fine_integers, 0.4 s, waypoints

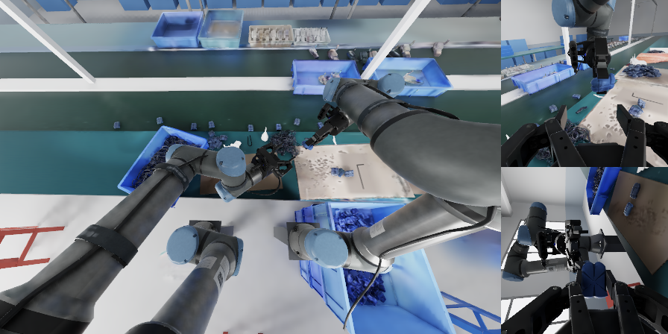R 383 -224 242, -55 81 -21, 16 -15 -98, 35. L 351 -137 240, 61 -77 -20, -79 -61 -6, 70. Camera 71 1 759, 37 3 -93, 2 -100 -2
38262,-22381,24189,-17073,-5721,3880,3518,35053,-13734,23992,18640,-9754,15629,6966

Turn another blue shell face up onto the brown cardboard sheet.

38644,-19501,25891,-15329,-3418,3568,0,35086,-16446,25920,17218,-7693,17286,6982
